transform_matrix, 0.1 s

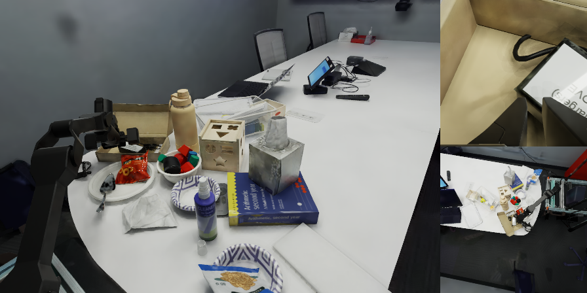R 447 501 53, 42 54 -73, 79 -61 -1, 8. Camera 67 -349 538, 65 55 -53, 62 -78 -4
matrix: 0.450 0.789 0.418 0.447 0.572 -0.614 0.544 0.501 0.686 -0.005 -0.728 0.053; gripper: 0.008

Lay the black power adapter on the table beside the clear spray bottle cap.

matrix: 0.409 0.829 0.382 0.453 0.605 -0.560 0.566 0.485 0.683 0.000 -0.730 0.075; gripper: 0.043
